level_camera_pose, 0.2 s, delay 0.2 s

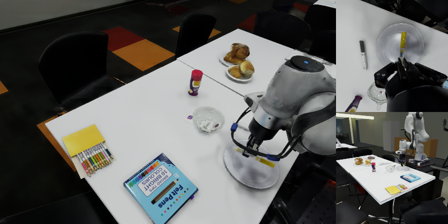R 308 544 365, 0 100 0, -47 0 -88, 14. Camera 597, 5 71 70, 100 -7 0
R577636341500600500453500412014

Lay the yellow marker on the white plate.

R577637340501600500451500413000
